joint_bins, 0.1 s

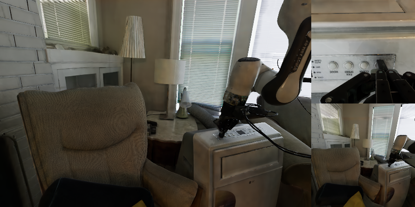R joints 2 31 -8 -135 -39 178 64, 516 -23 273, 16 -11 -98, 48 88 -2, 0. Camera 333 669 584, 63 -73 -27, -75 -66 5

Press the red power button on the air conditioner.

124 123 129 124 128 127 125 0
